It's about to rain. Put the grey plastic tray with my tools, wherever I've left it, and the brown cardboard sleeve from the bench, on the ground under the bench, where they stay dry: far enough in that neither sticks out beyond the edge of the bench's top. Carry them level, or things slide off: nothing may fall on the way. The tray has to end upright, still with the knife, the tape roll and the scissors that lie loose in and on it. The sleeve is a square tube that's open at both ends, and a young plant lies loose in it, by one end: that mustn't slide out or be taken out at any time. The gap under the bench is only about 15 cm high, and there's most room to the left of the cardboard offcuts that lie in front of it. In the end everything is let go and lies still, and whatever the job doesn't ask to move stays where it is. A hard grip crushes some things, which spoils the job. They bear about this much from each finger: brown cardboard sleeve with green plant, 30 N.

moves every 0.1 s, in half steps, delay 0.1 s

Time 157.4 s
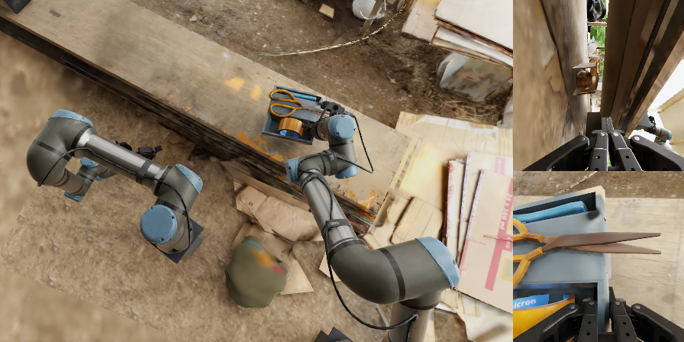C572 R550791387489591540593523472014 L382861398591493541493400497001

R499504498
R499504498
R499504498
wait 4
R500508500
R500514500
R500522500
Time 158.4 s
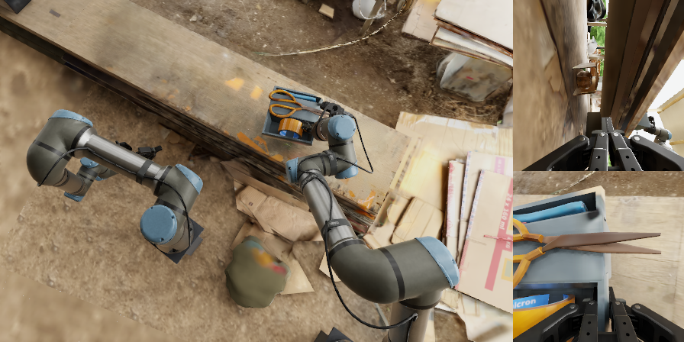C572 R550792387489591539593523472014 L382861398591493541493400497001

R500522500
R500522500
R500522500
R500520500
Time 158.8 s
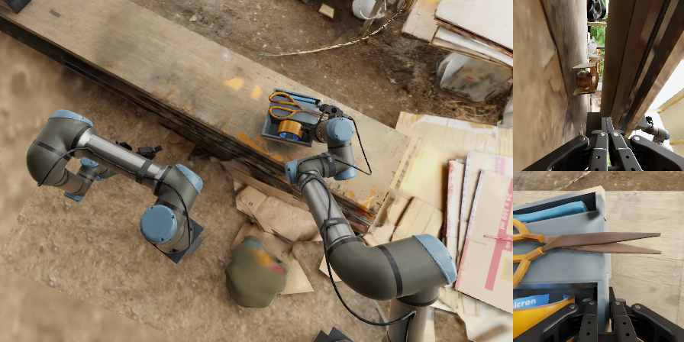C572 R550796387489591539593523472014 L382861398591493541493400497001

R500518500
R500512500
R500510500
R500506500500500500519
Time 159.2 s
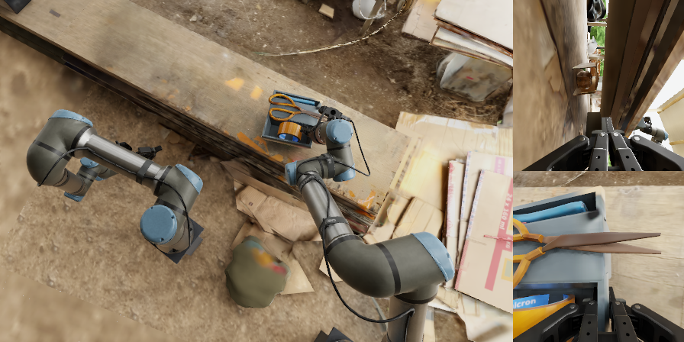C572 R550799387489591539593523472014 L382861398591493541493400497001

R500504500500500500519
R502504499498500501519
R502504499498500501509
R502504499
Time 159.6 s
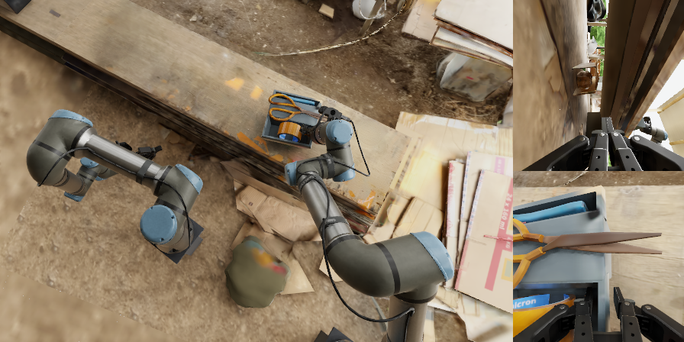C572 R550800387489591539593524472033 L382861398591493541493400497001

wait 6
R501488494
R503478489
R503476489
R504474491
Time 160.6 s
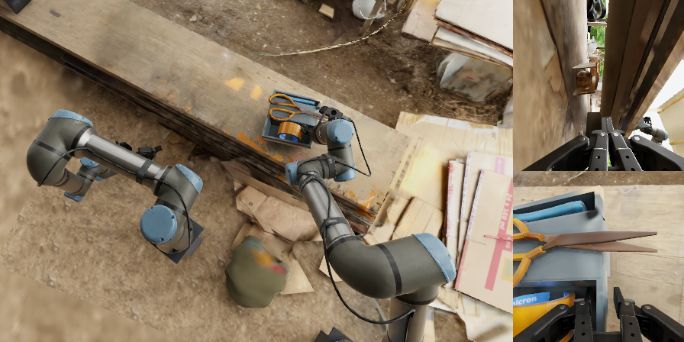C572 R551798386489591539593524472033 L382861398591493541493400497001

R503472489
R503466486
R503476489
R503476489
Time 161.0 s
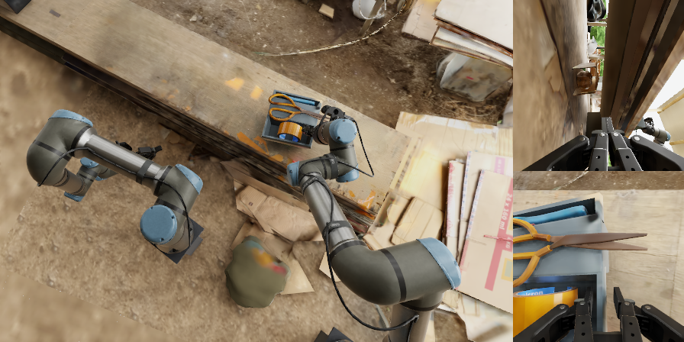C572 R551794384489591539593524471033 L382861398591493541493400497001

R503474489
R503466486
R503474489
R503474489
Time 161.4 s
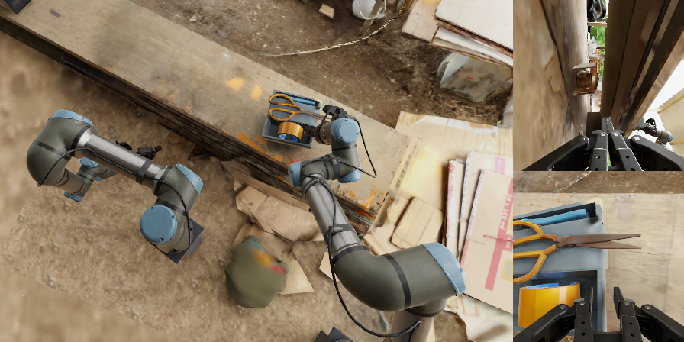C572 R552790383489591539593524471033 L382861398591493541493400497001

R503474489
R503476489
R501486494
R501494497
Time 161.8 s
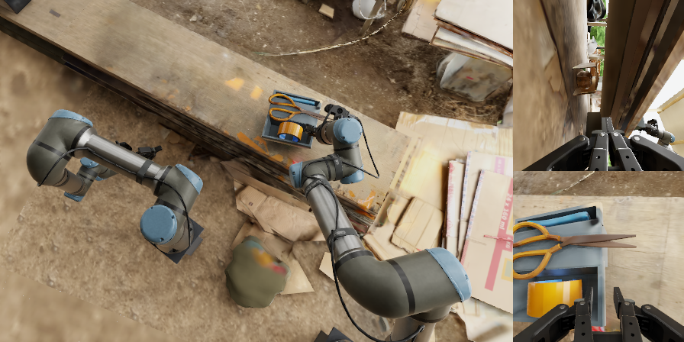C572 R552786381489591539593524471033 L382861398591493541493400497001

hold
hold
hold
hold
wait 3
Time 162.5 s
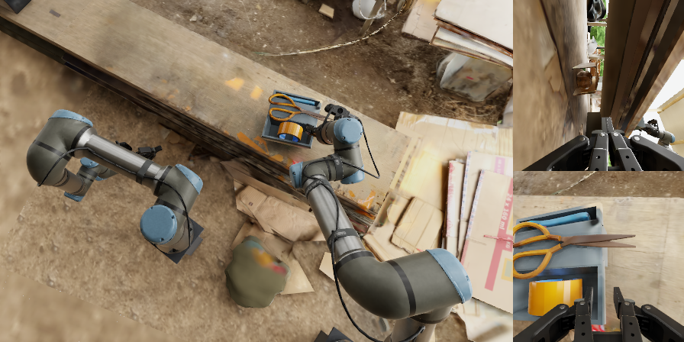C572 R552785381489591539593524472033 L382861398591493541493400497001

R530488495500504500500
R609458478500516500500
R715416447500532500500
R804380401500548500500
R713414422500534500500
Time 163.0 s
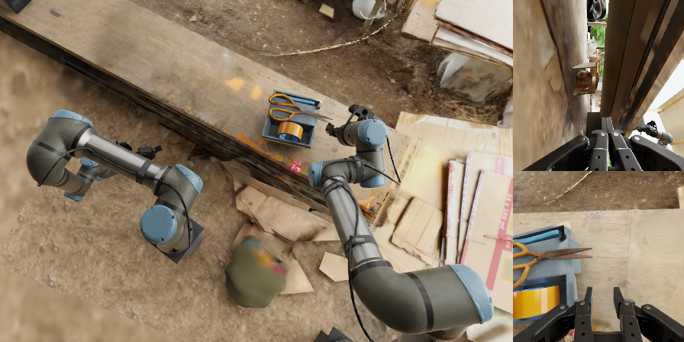C572 R577775375494591540588524460033 L382861398591493541493400497001

R726410386500538500500
R751404340500544500500
R721414356500540500500
R684424346500538500500
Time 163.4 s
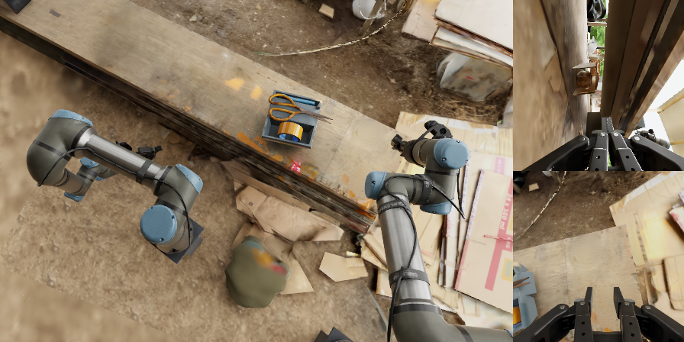C572 R623757351505591541574524438033 L382861398591493541493400497001

R668432328500538500500
R648438348500532500500
R595458384500524500500
R557476422498516501500
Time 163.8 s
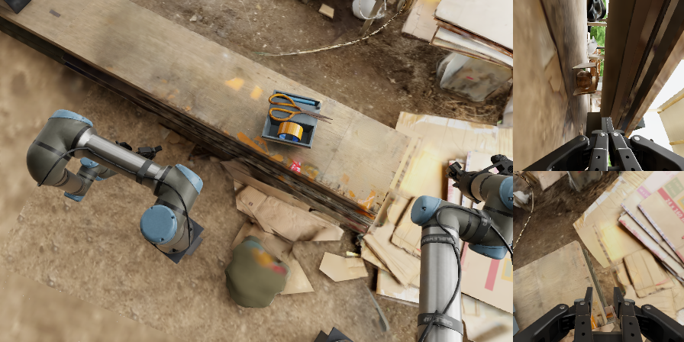C572 R651745324513591539560524424033 L382861398591493541493400497001

R548480434500514500500
R511496484
hold
hold
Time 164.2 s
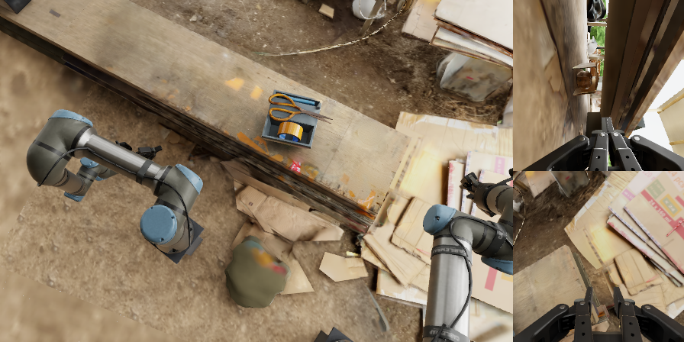C572 R657742315515591538555524420033 L382861398591493541493400497001

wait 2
L501492502501502502500
L503474505499508506500
L506446513495518510500
L510416520492526517500
L520392525492534524500
L534370524490538530500
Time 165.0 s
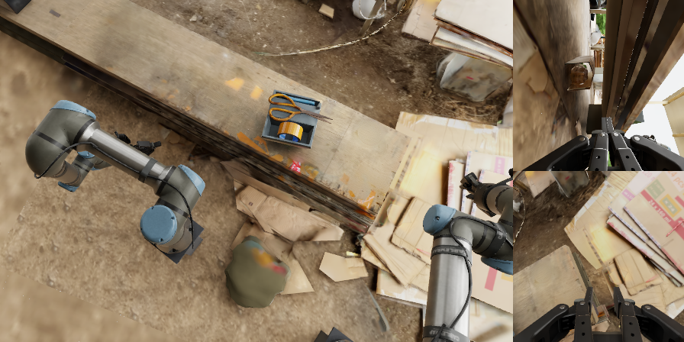C572 R657742315515591538555524420033 L384851401595501530501400501001

L547354522487542536500
L560342517488542541500
L573338511488542545500
L583338500490538549500
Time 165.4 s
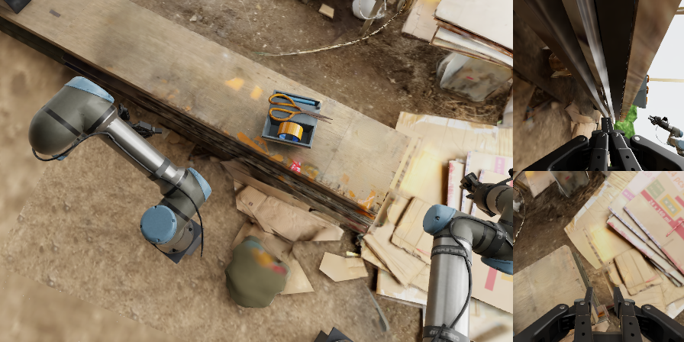C572 R657742315515591538555524420033 L393824404597525503524403505001

L591342487491534553500
L594348476494530554500
L593360468498526553500
L588374459500522549500
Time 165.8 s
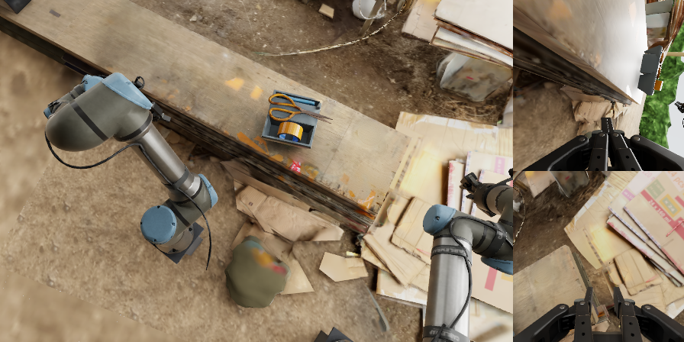C572 R657742315515591538555524420033 L410796402582554482555417502001

L580390454505518546500
L568408455506512539500
L554428459507508533500
L539448468506506525500
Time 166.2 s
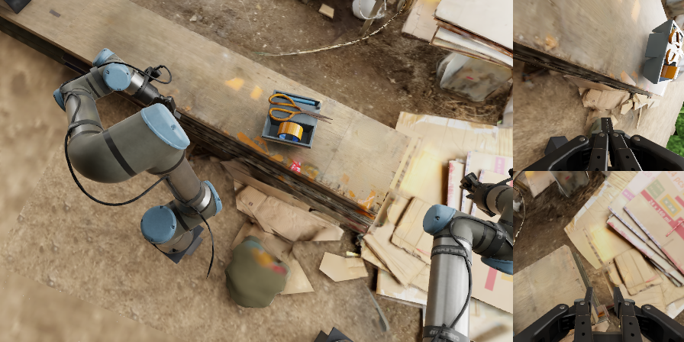C572 R657742315515591538555524420033 L424776394562575476576435493001

L523468481505504516500
L509486492502502506500
L502496496
hold
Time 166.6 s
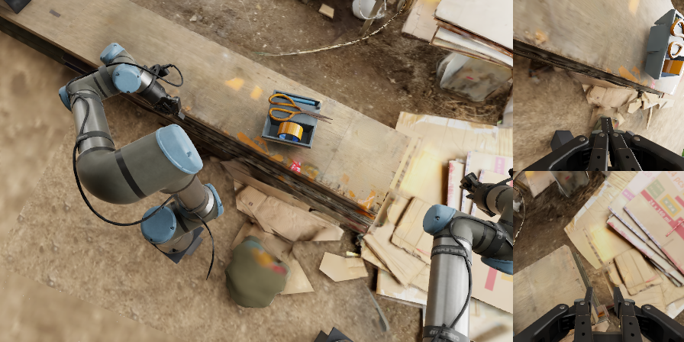C572 R657742315515591538555524420033 L428771390554581476581443490001

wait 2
L504502502
L514508508502500506500
L533518515506502513500
L552528519507502519500
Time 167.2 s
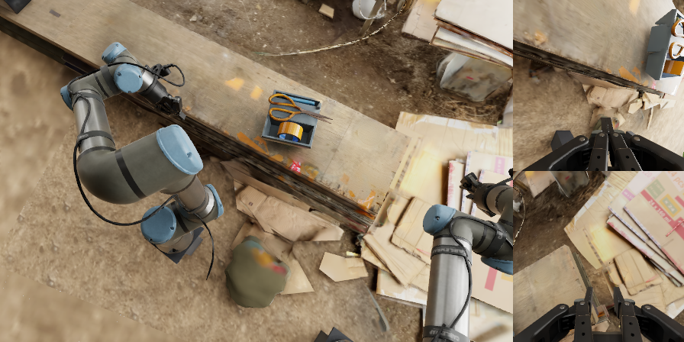C572 R657742315515591538555524420033 L430772391552582476582444490001

L569532523512502523500
L584534528516502525500
L600532527520502525500
L613528526524500523500
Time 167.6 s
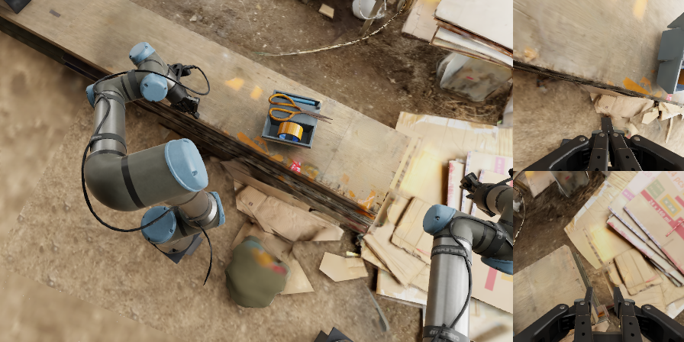C572 R657742315515591538555524420033 L443778396539590483589458484001

L625522518527498521500
L634514510531496516500
L639506500532496510500
L637498489532496506500
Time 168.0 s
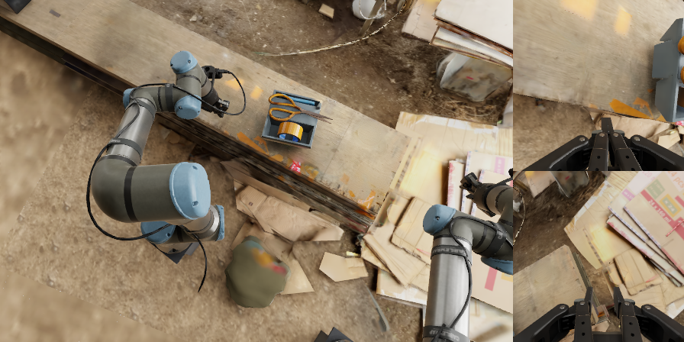C572 R657742315515591538555524420033 L466782399528596500594473479001

L632492481531496500500
L624486472528496496500
L609484467524496492500
L590482467519498493500
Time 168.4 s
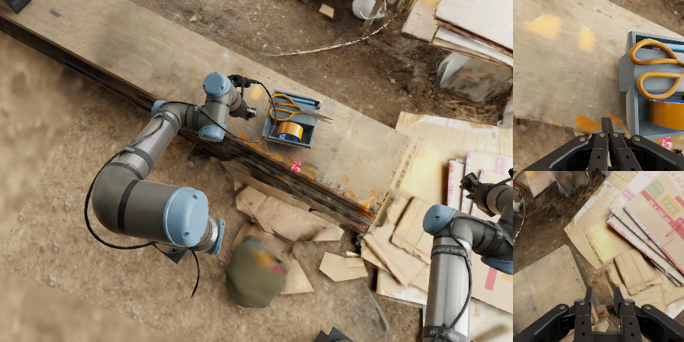C572 R657742315515591538555524420033 L490780395528594519594477477001

L566486473515498493500
L540490482510498496500
L516496492
L503498498
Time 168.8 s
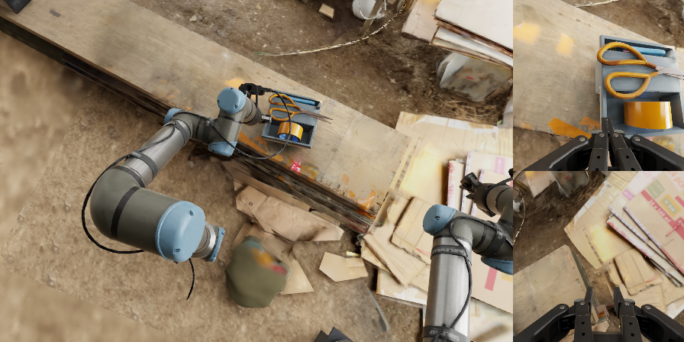C572 R657742315515591538555524420033 L501778391531591527594475476001

hold
hold
hold
L502508503500500500533
L502518506500500500533
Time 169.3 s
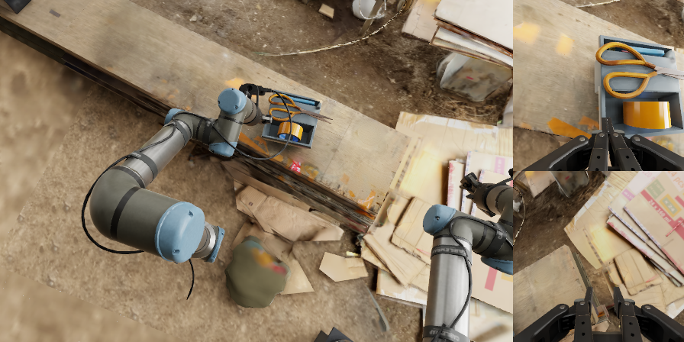C572 R657742315515591538555524420033 L501778391531591527594475476002

L503528508500500500531
L503530508498500501518
L505530508498500501506
L505528508
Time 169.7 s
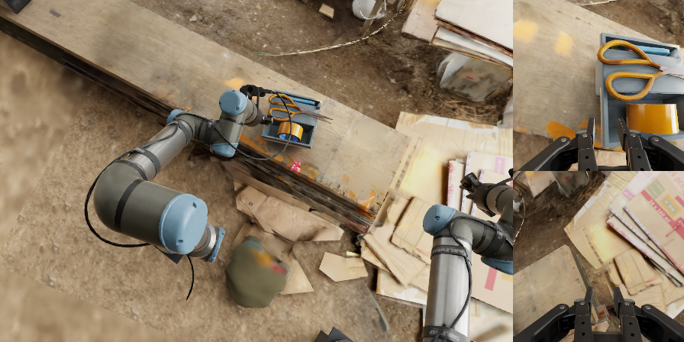C572 R657742315515591538555524420033 L502781392531591527594475476034

L508526509
L507528507
L509528506
L509528506
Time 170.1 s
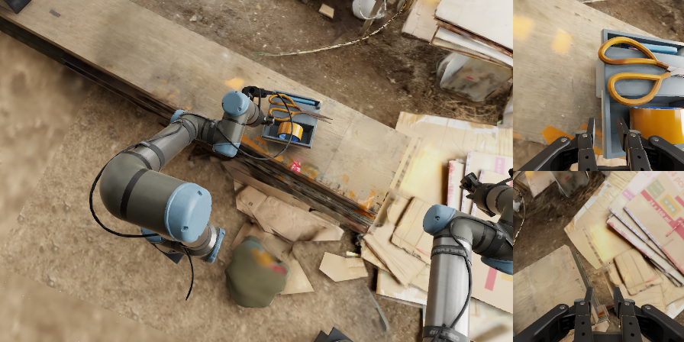C572 R657742315515591538555524420033 L503787394530591527594476477034

L509528506
L509528506
L509528506
L509528506
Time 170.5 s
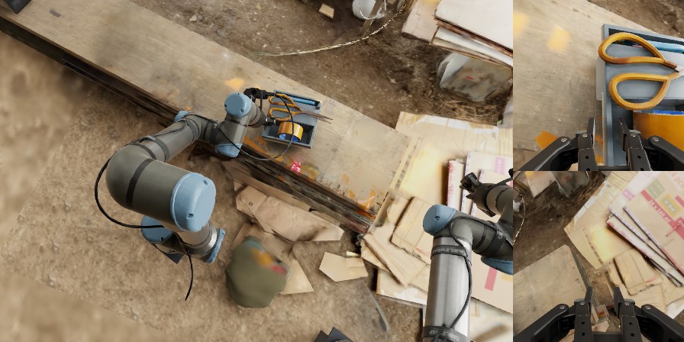C572 R657742315515591538555524420033 L505791395530591527594476477034

L507526507
L508526509
L510526508
L510526508
